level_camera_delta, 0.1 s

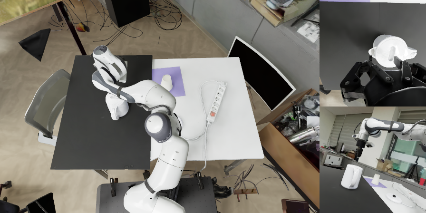R -284 1141 708, 1 100 -1, -1 -1 -100, 68. Camera 1359, 0 89 45, 100 0 0

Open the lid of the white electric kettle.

R502518499501505501499
